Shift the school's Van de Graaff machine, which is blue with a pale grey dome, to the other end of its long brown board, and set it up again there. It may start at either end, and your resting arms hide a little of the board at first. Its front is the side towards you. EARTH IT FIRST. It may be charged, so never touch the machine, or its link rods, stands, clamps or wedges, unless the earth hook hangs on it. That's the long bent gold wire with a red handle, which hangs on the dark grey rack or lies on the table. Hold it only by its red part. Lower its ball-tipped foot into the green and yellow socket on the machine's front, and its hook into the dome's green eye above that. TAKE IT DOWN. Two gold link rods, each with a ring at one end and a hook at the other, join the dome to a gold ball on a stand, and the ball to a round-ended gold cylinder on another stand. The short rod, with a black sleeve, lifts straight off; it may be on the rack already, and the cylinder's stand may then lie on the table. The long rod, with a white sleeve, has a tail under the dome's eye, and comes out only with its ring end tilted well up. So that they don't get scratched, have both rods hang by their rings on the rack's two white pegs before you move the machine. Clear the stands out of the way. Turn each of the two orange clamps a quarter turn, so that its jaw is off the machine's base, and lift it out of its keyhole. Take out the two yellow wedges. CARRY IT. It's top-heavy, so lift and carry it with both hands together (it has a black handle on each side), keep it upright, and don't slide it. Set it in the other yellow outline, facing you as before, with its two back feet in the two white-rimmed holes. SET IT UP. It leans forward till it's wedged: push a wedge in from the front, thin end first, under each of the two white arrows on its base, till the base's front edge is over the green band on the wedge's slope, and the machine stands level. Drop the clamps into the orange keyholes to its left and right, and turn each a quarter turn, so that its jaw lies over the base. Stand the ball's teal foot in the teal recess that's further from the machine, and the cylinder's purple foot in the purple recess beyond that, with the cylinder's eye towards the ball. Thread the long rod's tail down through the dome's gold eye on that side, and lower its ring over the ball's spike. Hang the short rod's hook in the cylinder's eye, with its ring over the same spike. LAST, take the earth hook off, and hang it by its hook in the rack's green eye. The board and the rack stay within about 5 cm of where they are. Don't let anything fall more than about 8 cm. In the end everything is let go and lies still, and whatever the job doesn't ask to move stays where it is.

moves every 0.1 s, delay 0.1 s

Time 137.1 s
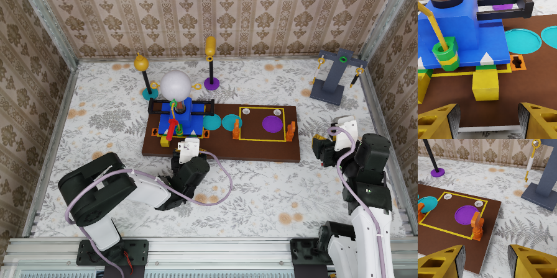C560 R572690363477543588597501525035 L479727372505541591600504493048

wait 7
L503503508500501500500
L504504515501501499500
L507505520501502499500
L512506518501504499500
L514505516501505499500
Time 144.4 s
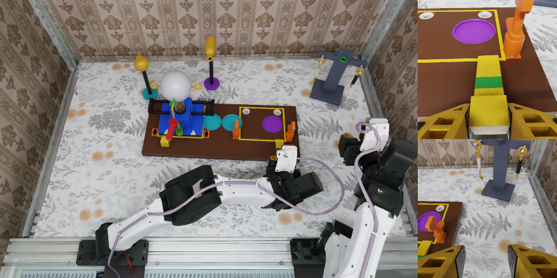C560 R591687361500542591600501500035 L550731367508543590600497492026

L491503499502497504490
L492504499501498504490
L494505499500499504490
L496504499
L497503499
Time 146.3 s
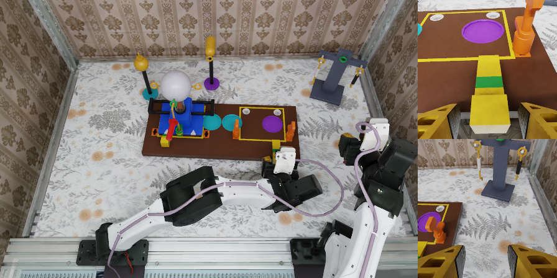C560 R591686361500542591600501500035 L548732365504542591600501495048

L496470476501498496500
L494464472501498495500
L491459468501498493500
L479460470501499492500
L467465474502499491500
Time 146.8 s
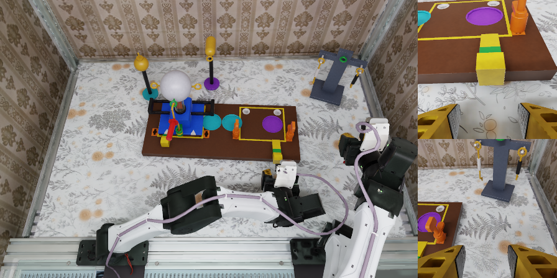C560 R591686361500542591600501500035 L546731353504543590600502495048

L467471484501498492500
L469474491501498491500
L470477492500499491500
L465478490500500492500
L465477491499501491500
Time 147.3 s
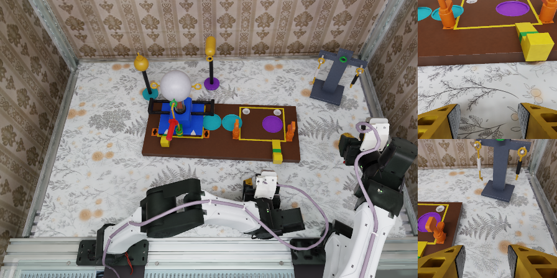C560 R591686361500542591600501500035 L530730346503543590600504495048

L466478495497501491500
L467480498496501491500
L468483501495502491500
L467487503494502493500
L465488505493503494500
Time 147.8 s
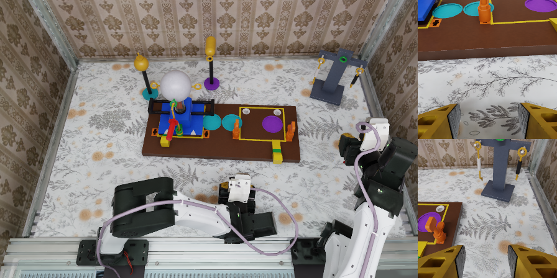C560 R591686361500542591600501500035 L512728342505545589600503494048

L465488507493503494500
L465489507493503495500
L466490507493503496500
L480491505495503495500
L479493504494504496500
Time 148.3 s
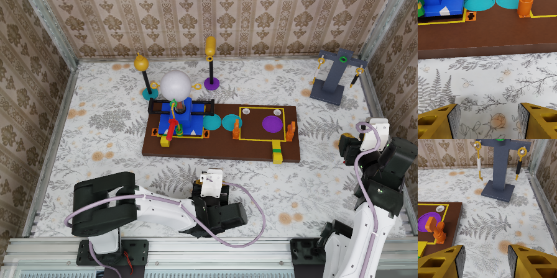C560 R591686361500542591600501500035 L494727345504551586600503493048

L475494504494505497500
L466495505493504497500
L477492504495504496500
L479494503494505497500
L476496503494506498500
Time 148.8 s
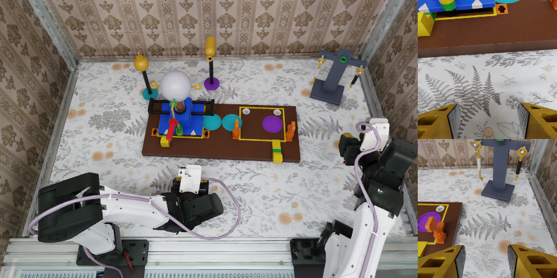C560 R591686361500542591600501500035 L480728346504556583600504492048

L466498503493507498500
L478496502494506497500
L481495503495508496500
L479496504494509496500
L473497504494509496500
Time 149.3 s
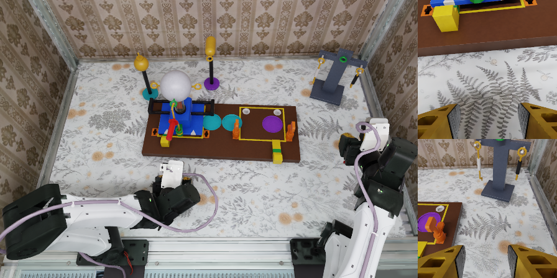C560 R591686361500542591600501500035 L466728348505561579599504490048

L479491513497508494500
L484488520499509493500
L490489520501509494500
L502487527503508493500
L512484534504507493500
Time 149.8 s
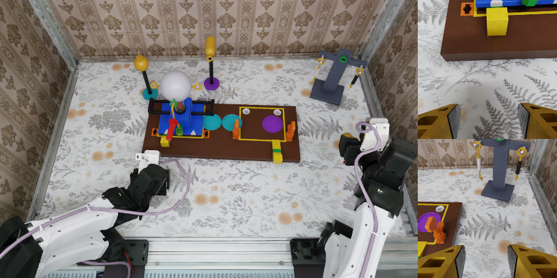C560 R591686361500542591600501500035 L451727354504564576600501494048

L516482539505504492500
L517477538507503491500
L522474537509504490500
L522472535510503490500
L521476532508503492500
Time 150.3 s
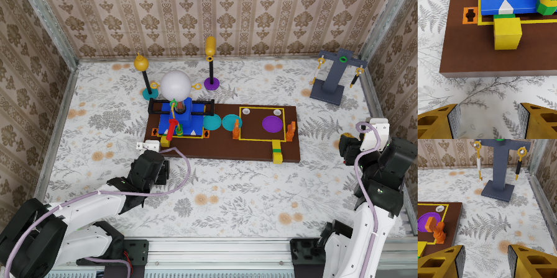C560 R591686361500542591600501500035 L451730363502567574600501495048

L519477529507503493500
L516477525507503493500
L515478523507503493500
L515480521506503493500
L515482521506503493500
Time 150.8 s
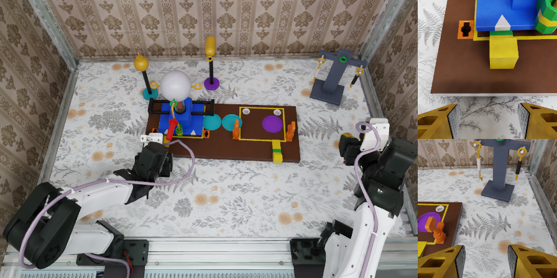C560 R591686361500542591600501500035 L452730368501567574600502497048

L515482522506503493500
L515481521506503493500
L515479519507504493500
L514478517507504493500
L513478515507504493500
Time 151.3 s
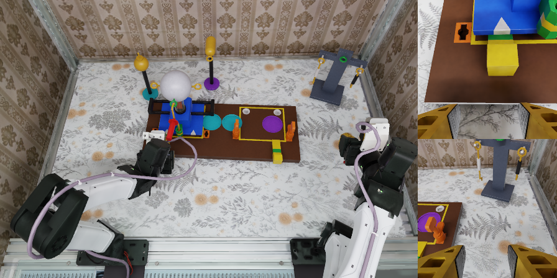C560 R591686361500542591600501500035 L453731370500568573600502497048

L513479514507504493500
L513479514507504493500
L512481512506503494500
L508485508505502495500
L504490504503501497500
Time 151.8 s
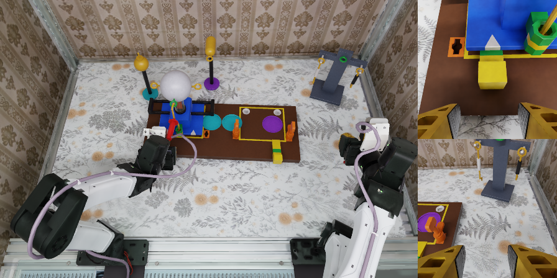C560 R591686361500542591600501500035 L456728373505566575600499495048

L501494501
L500496501
hold
hold
hold
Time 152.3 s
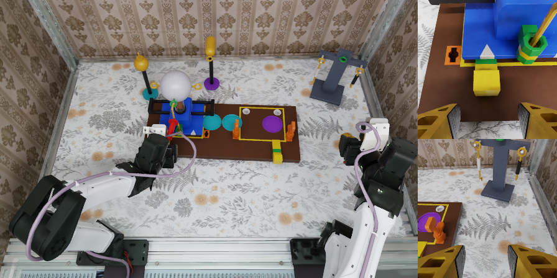C560 R591686361500542591600501500035 L456726374507564577600497494048

L501503508501500500500
L503505515502501499500
L504507520503501499500
L505510517
L505512512
L503512508499502501500
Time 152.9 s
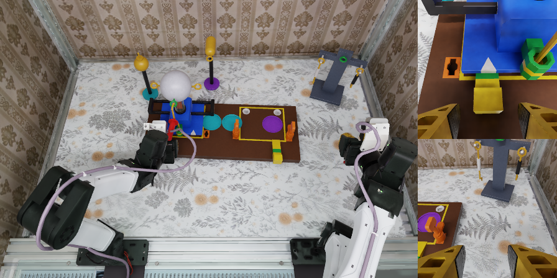C560 R591686361500542591600501500035 L457727379507561579600496494048

L501513506
L500514505497500502500
L501515504497500502500
L500516504497500502500
L499515502497500502500
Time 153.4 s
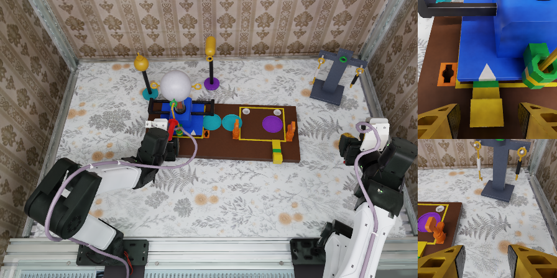C560 R591686361500542591600501500035 L457729382507562578600496494048

L499513501497500501500
L500510500
L501509500
L500510499497500501500
L500510499497500501500
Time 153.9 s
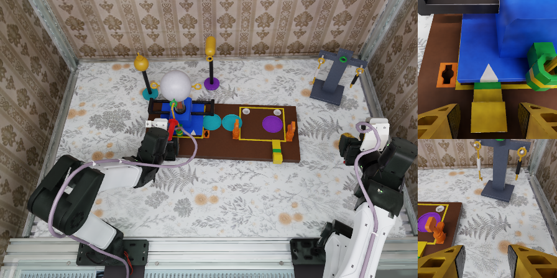C560 R591686361500542591600501500035 L457730383507562578600496494048

L500509498
L500506498
L500503499
hold
hold
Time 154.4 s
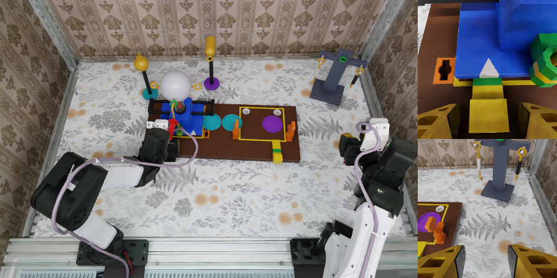C560 R591686361500542591600501500035 L457732382507564577600497494048

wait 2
L500500500500500500460
L500500500500500500460
L500500500500500500473
L501500499500500500475
L500500499500500500475
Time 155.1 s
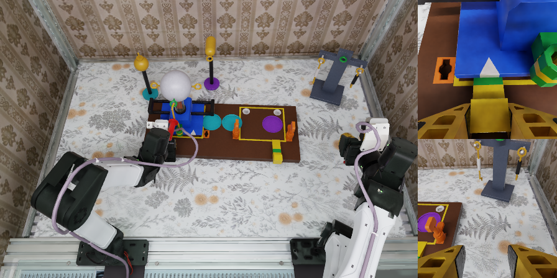C560 R591686361500542591600501500035 L457732382506564577600497494026

L500500500500500500475
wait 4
L498499491
L496498482501498500490
L494500473
L493501467499498501490
L492501467498498501490
L491501468498497502490
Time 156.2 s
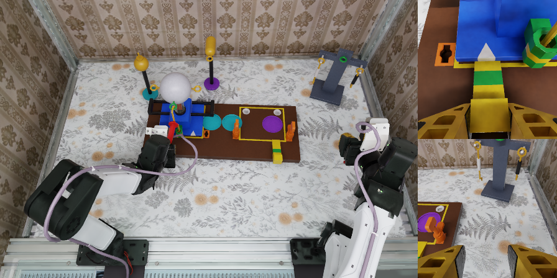C560 R591686361500542591600501500035 L457732376507563577600497493026

L490498472498498502490
L490495476498498503490
L489492482498497503490
L490490484499497503490
L488491484499497503490
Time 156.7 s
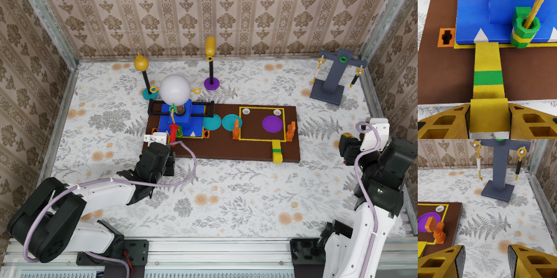C560 R591686361500542591600501500035 L457729369509564576600495492026

L487491484499497504490
L486492484499497504490
L485493484498496504490
L485492484499494504490
L485490484499492503490
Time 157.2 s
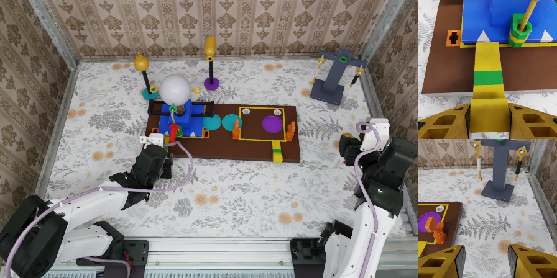C560 R591686361500542591600501500035 L456724365508564577600495493026

L502488487501492502490
L517486491502491502490
L519486495502492501490
L519491499502492502490
L519496500501492503490
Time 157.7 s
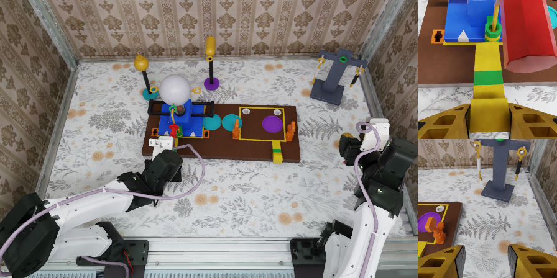C560 R591686361500542591600501500035 L465720361509563577600493494026

L526499500501494504490
L520497500501495504490
L519496500502495504490
L521497500501495505490
L529499499501496506490
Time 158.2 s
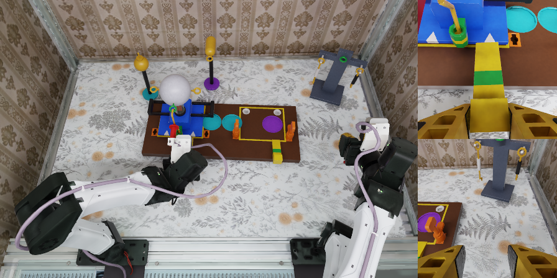C560 R591686361500542591600501500035 L478720361508564577600493495026

L531500499501496507490
L529500499501496507490
L528499500501496508490
L512499500501496507490
L513499500501496508490
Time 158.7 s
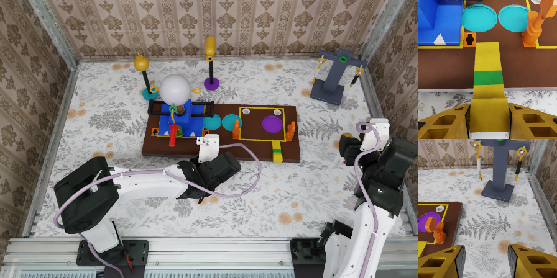C560 R591686361500542591600501500035 L497720362508565576600494494026

L515500500502497508490
L527501500502497509490
L517501499502498508490
L515502501502497508490
L515502503502497507490
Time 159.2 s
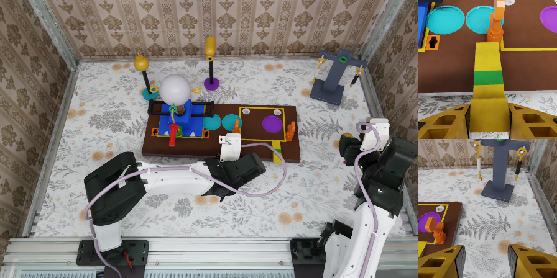C560 R591686361500542591600501500035 L512720362508565575600495493026

L526503505503498507490
L517503502503499507490
L512509504503498507490
L507513507503498507490
L509515510503498506490
